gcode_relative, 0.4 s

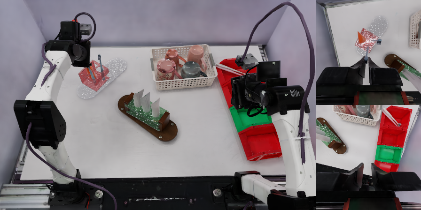R 252 -272 270, 63 17 -76, 26 -97 0, 24. L 476 287 201, 63 -1 -78, -5 -100 -4, 11. Camera -173 2 946, 52 -1 -86, -1 -100 0

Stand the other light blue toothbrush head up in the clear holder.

T1 G91 G1 X0.0 Y0.0 Z0.0 A0.0 B0.0 C0.0 S23.1
T2 G91 G1 X-1.6 Y-2.5 Z-9.3 A1.0 B0.3 C-0.2 S0.0
